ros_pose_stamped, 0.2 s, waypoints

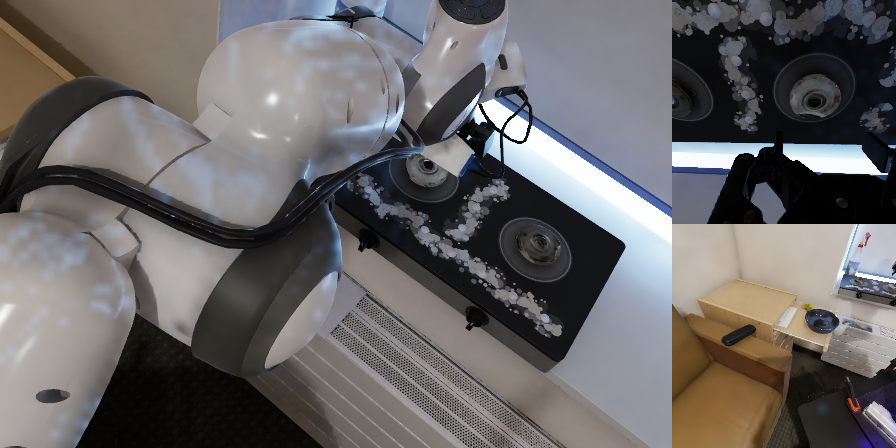R 623 -570 177, 27 -26 -93, 68 73 0, 86. Camera -3 -211 885, 54 -21 -82, -10 -98 18
pose: {position: {x: 0.6226, y: -0.5699, z: 0.1773}, orientation: {x: 0.359, y: 0.914, z: -0.071, w: 0.176}}
gripper: {position: 0.0861}

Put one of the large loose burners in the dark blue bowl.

pose: {position: {x: 0.6212, y: -0.5687, z: 0.1614}, orientation: {x: 0.355, y: 0.915, z: -0.066, w: 0.177}}
gripper: {position: 0.0858}
